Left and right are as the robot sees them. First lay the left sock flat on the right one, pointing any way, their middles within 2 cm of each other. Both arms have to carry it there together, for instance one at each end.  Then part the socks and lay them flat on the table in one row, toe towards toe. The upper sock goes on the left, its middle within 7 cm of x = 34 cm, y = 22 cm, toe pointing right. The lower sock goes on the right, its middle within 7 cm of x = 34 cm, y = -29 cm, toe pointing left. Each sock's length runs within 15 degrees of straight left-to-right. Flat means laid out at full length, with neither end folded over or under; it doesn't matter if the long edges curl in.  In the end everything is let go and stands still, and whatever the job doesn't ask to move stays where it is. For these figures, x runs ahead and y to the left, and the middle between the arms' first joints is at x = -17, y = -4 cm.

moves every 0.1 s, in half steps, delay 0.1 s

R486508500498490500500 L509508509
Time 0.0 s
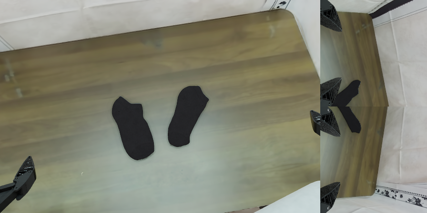C567 R588664324466558574591500542092e597656205 L423662294507556582599502490093e452656179

R470514499498482498500 L517514519498502500500
R454526499497472495491 L529524531498504498491
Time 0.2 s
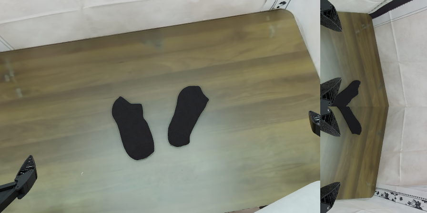C567 R587665324463558573589499546092e598655205 L424663295507557582599502490093e452656179

R440532496494464497491e555484509 L532528538498506498491
R438536496493462495487e562482518 L538532541496506497487
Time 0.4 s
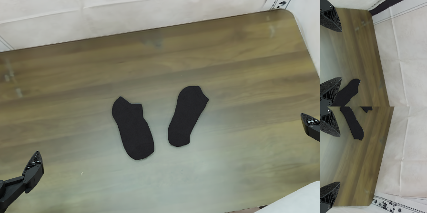C567 R581667324456559568583499555089e602654206 L426666298508557582599502489089e452656181

R442536495495464493491 L536530542496506499491
R434536495495462495490 L538530543498506500490e486502522
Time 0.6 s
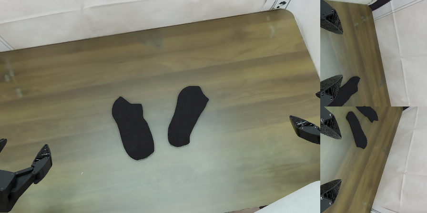C567 R574671323447562558573498568080e609652209 L431670303511558581599501486080e452657184

R434536495495462495493 L538532543498506498493e486502522
R434534497497462493490 L536534540496508497490
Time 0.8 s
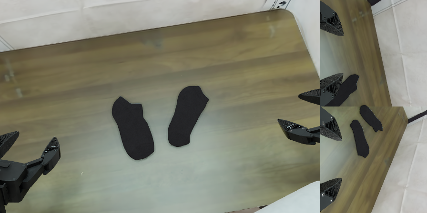C567 R569674323443563552566498575076e611652211 L433672307512558580599501485077e451657186

R432534495497462493492 L536534542496508497492
R458522497497478495495 L524520526498504500495
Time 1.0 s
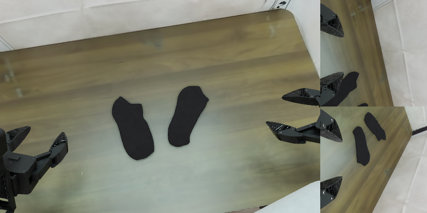C567 R562677323438565543555497583071e615651215 L437675311514559579599499483072e450658188

R460522498499478496493 L524522524498504500493
R444528495499470494494 L529528533496504499494
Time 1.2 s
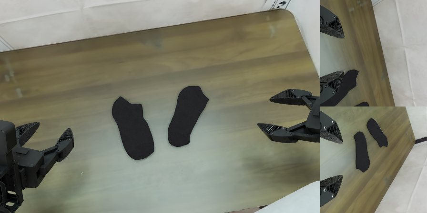C567 R558679322435566538548497588068e616650219 L439677313515560579598499481068e450658190

R458522495499478496495 L524522526496504497495
R456520497499476496492 L526520528498504498492e487500518
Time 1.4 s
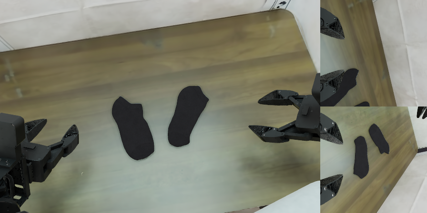C567 R553682322433568531540497592064e618649223 L442680316517561578598499480064e450658193

R444528495499470494494 L529530533498504500494e486498522
R454524497499478496495 L522526526498504502495
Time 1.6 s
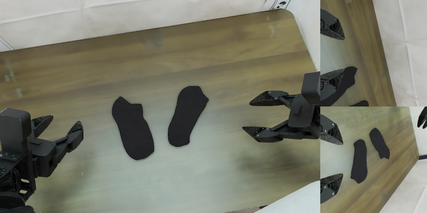C567 R548684321432569525531496595060e618649226 L444682319518561577598498479061e449658195

R454524495499478496493 L524524526496506499493
R444530493501472494494 L527528533496506497494
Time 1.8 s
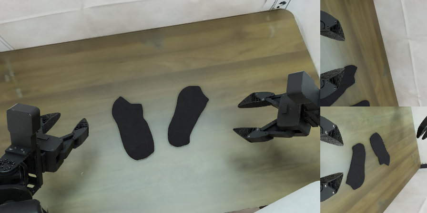C567 R543687321431570519524496597057e618649231 L447685321519562576597498478058e449659197

R450524494501476494495 L526524528498504500495
R451526492501478494493 L528528529496504499493
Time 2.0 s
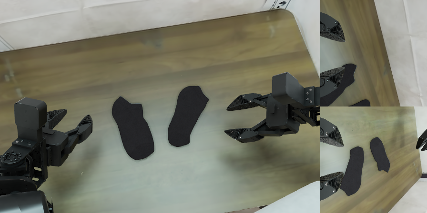C567 R538690320431571513514496599053e617648235 L449687325521562575597497476054e448659200

R442528493501474494494 L531532533496506499494e487496530
R443528491499474494495 L527528533498506500500e483496528
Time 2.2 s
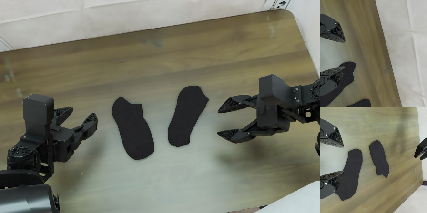C567 R531693319432573506504495600048e615648240 L453691329523563574596496474049e448659203

R442526493501476494493 L522530528496506499493
R437530490503476494494 L525534530496506499494
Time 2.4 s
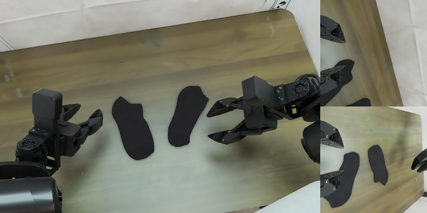C567 R526696318434575501495495600046e613649245 L455694331524564573596496472047e447658206

R434532485503476494500 L529534533496506499495
R434532483501476494494 L529536531494506499494
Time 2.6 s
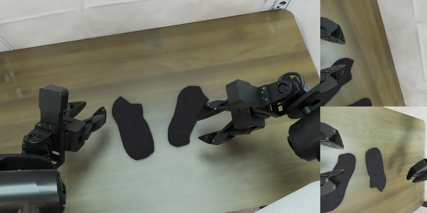C567 R521699317435576497489494599043e610649248 L457696334525565572595495471043e447658208

R434530483501478494495 L527536533494506499495e490492537
R434530483503480494500 L527536533496506499500e486492536
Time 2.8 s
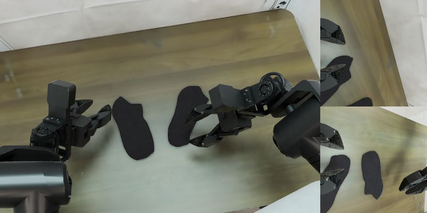C567 R515702316437577492481494598040e606649251 L460700337527566570595494469041e447658212

R459518489502488498500 L513522518
R460520487502488498500 L514524516496504499500
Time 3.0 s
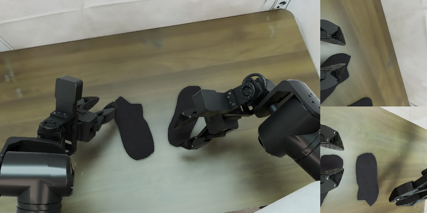C567 R509704314438578489475493596038e602650254 L462703340529566569594494467039e446657215

R450528486503488496500 L519530523496506499500
R437528478503486496500 L522534524496506499500
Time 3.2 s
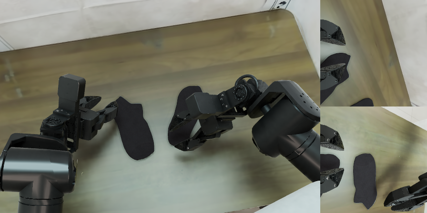C567 R506707313440579488471493595038e600650255 L463705341530567568594493466038e446657217

R458518485501490496500 L518524515
R469514489503494496500 L512520512496504499500e486490522
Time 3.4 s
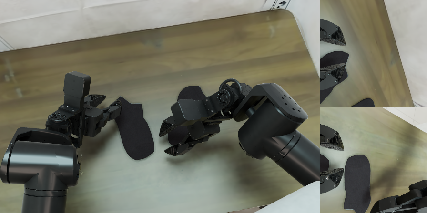C567 R500710311441580486467492594038e596650257 L465708343531568567593493464038e446656220

R469514489502496498500 L510518512e482488523
R468516485500496498500 L502518512497504504500
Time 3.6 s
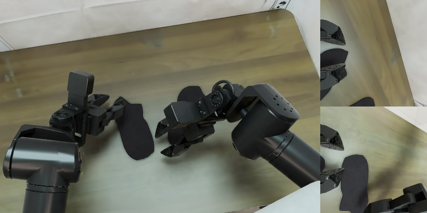C567 R497711310442580486465492593038e593650257 L467710345532568566593491463038e445655221

R475512490500496498500 L505516509
R481508493 L505512507498502500500
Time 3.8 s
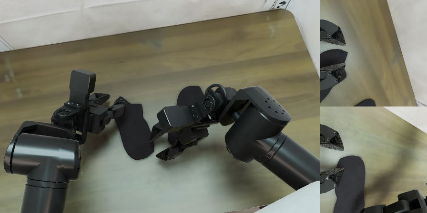C567 R495713309443581485464492593038e591651258 L468712346532569565592492462038e444655223

R485508495502498500500 L503510505
R487506496e498494512 L505508505498502500500
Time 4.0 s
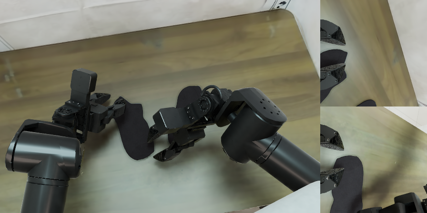C567 R493714308443581485463492593038e590651258 L468713346533569564592492462038e444654224

R487504496500498498500e500492514 L507506505e488492510
R492504497 L505506505e486492510
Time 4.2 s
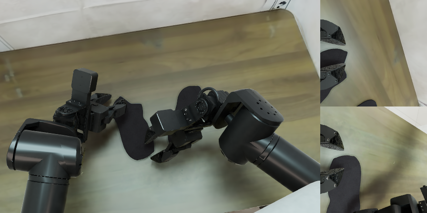C567 R491714308443581485463492593038e590651259 L469714347533570564592491462038e444654225

R490504496502498498500 L500508502
R489506494 L500508502498502502500
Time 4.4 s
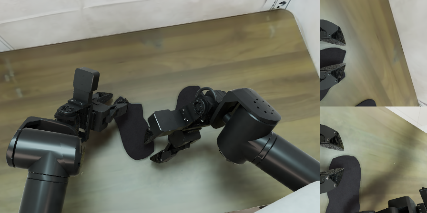C567 R491714307444582485462491592038e589650259 L469714347533570563592491461038e443653226

R490504496 L500504502
R496502499
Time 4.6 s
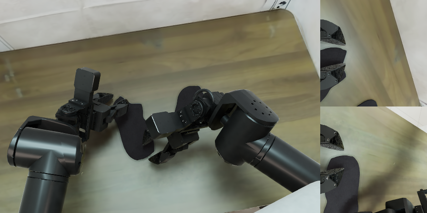C567 R490715307444582485462491592038e589650259 L469715347534570563592491461038e443653226

Re503494509
Re505494509
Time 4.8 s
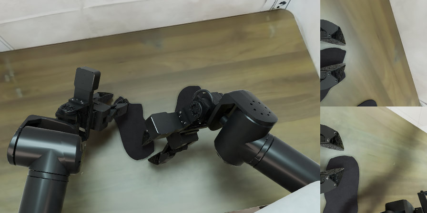C567 R489715307444582485462491592038e589650260 L469715347534570563592491461038e443653226

hold
hold
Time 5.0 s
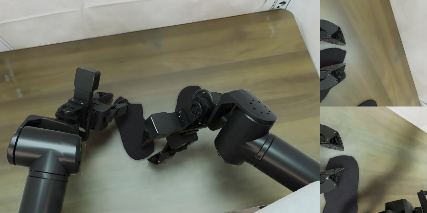C567 R490715307444582485462491592038e589650260 L469715347534570563592491461038e443653226

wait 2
R498510500 L498510500
R496518499500498500500 L498520500
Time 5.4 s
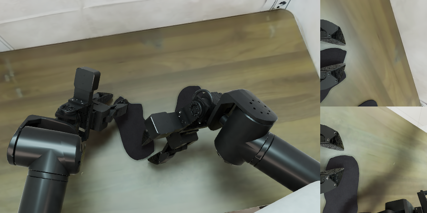C567 R490715307444582485462491592038e589650260 L469715347534570563591491461038e443653226

R496522497 L498522500
R496516497 L500518498
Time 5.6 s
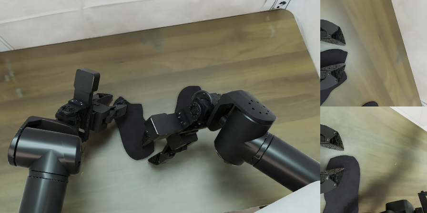C567 R490717307445582485461491592038e589650260 L468717347533570563592492461038e443653227

R496514497 L502514498
R496512497 L502512498
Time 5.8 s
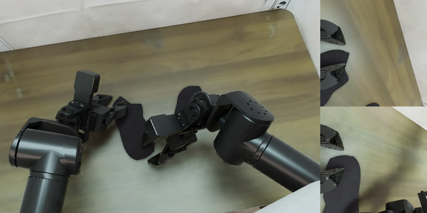C567 R489719307445582485461491592038e588650260 L468719347533570563592492461038e443653227

R496512497e502494511 L502514498
R498512498e502492512 L504512499
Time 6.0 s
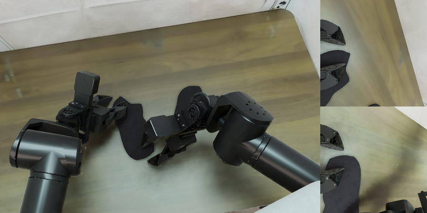C567 R489720307444582485461491592038e588650261 L468720347533570563592492461038e443653226

R504514501 L502514498e492496501
R504510501 L503514496e490496500
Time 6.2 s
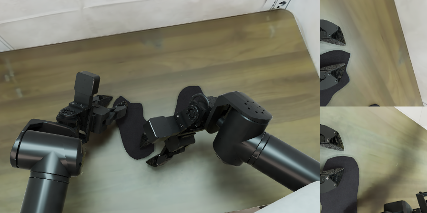C567 R488720307444581484461491592038e588649262 L468720348534570563591491461038e443653227

R504510501498500500462 L499514494498498500462
R504510499498500500462 L497514491498498500462
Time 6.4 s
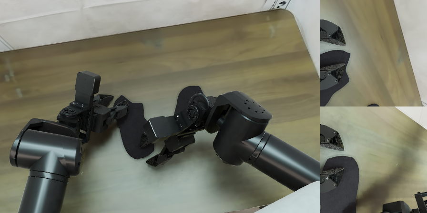C567 R488720307444581485461490592033e588649262 L469720348534569563591491460034e442652227

R507510495496500497471 L493514491498498502471
R511514498499502496488 L498520486496500501489
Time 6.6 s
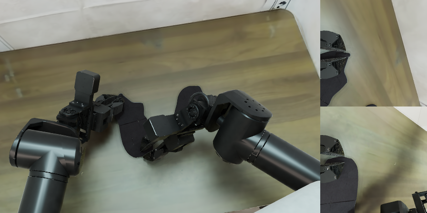C567 R487720307443580484460490591010e588649262 L469719349534568564592491461010e442652227

R511514498499502496491 L498518486496500501492
R511514498501502496491 L498518486496500501492
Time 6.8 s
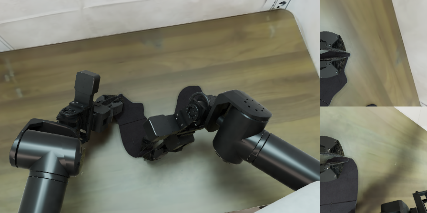C567 R487720307443581484461491591009e588649262 L469719349534568564592491461009e442653227

R511512498501500496491 L498518488496500501492
R509512497 L498518488
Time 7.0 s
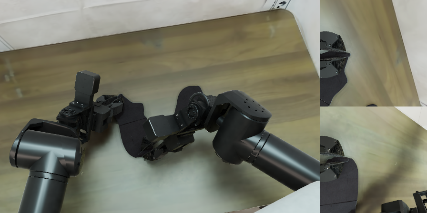C567 R488720307443581484461490592009e588649262 L469719349534569564592491461009e442653227

R509512497 L498518488
R511512498 L498516488
